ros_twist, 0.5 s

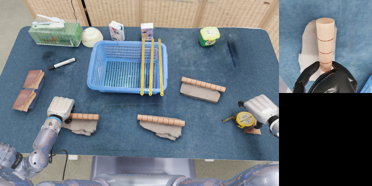R 296 -430 73, -9 17 -98, 91 41 -1, 89, tips -37 79 129, -49 152 135, -46 76 90, -56 72 72, -63 75 50. L 315 309 42, -2 -31 -95, 100 -7 0, 22, tips 21 96 109, 46 116 134, 39 78 83, 46 78 64, 56 80 46. Camera 18 2 826, 46 1 -89, 0 -100 -2

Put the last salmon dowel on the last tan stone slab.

right_twist: {linear: {x: -0.001, y: -0.008, z: -0.002}, angular: {x: -0.01, y: -0.01, z: 0.00}}
right_gripper: {position: 0.096}
right_thumb: {thumb_x: 0.000, thumb_y: 0.000, thumb_z: 0.000}
right_index: {index_x: 0.000, index_y: 0.000, index_z: 0.000}
right_middle: {middle_x: 0.000, middle_y: 0.000, middle_z: 0.000}
right_ring: {ring_x: 0.000, ring_y: 0.000, ring_z: 0.000}
right_little: {little_x: 0.000, little_y: 0.000, little_z: 0.000}
left_twist: {linear: {x: -0.001, y: -0.001, z: -0.012}, angular: {x: 0.00, y: 0.00, z: 0.00}}
left_gripper: {position: 0.003}
left_thumb: {thumb_x: 0.000, thumb_y: 0.000, thumb_z: 0.000}
left_index: {index_x: 0.000, index_y: 0.000, index_z: 0.000}
left_middle: {middle_x: 0.000, middle_y: 0.000, middle_z: 0.000}
left_ring: {ring_x: 0.000, ring_y: 0.000, ring_z: 0.000}
left_little: {little_x: 0.000, little_y: 0.000, little_z: 0.000}
